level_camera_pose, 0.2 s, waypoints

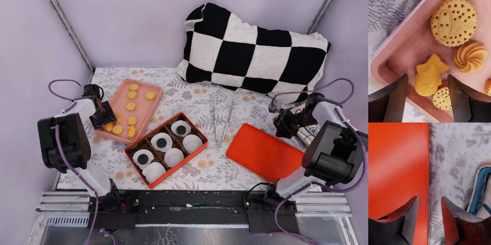R 402 783 411, -41 86 29, 55 -2 84, 34. L -379 815 474, -17 92 34, 88 -1 48, 51. Camera 857, -2 86 51, 100 2 0
R600696353459586529555498584034 L405704369483592534588499548051

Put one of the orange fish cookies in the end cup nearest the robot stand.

R600696353459586529555499584034 L406704368482593533587500549051
